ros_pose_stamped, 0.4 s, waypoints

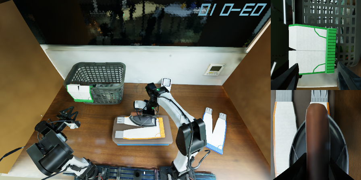R 310 -56 175, -3 41 -91, 100 0 -3, 29. L 323 401 200, 92 -40 -3, -4 -1 -100, 58. Camera -63 -19 862, 65 2 -76, 1 -100 -2
right_pose: {position: {x: 0.3097, y: -0.0557, z: 0.1753}, orientation: {x: -0.694, y: -0.689, z: -0.138, w: 0.158}}
right_gripper: {position: 0.0288}
left_pose: {position: {x: 0.3227, y: 0.4012, z: 0.2001}, orientation: {x: -0.400, y: 0.595, z: -0.586, w: 0.376}}
left_gripper: {position: 0.0582}

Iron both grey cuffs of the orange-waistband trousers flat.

right_pose: {position: {x: 0.3114, y: -0.0664, z: 0.1668}, orientation: {x: -0.692, y: -0.691, z: -0.138, w: 0.155}}
right_gripper: {position: 0.0000}
left_gripper: {position: 0.0580}
